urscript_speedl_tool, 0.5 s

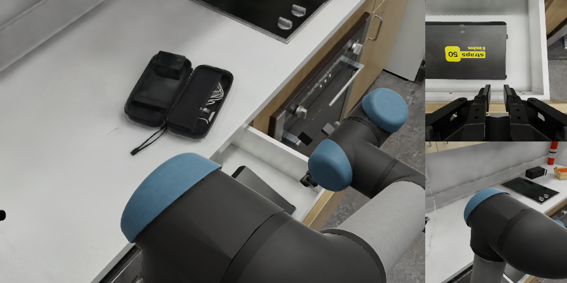R 208 909 655, -27 94 20, 60 0 80, 20. Camera 952, 0 77 64, 100 0 0

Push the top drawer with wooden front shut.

speedl(in_tool([-0.057, 0.020, 0.004, 0.00, 0.00, 0.00]), a=5)
rq_move(195)
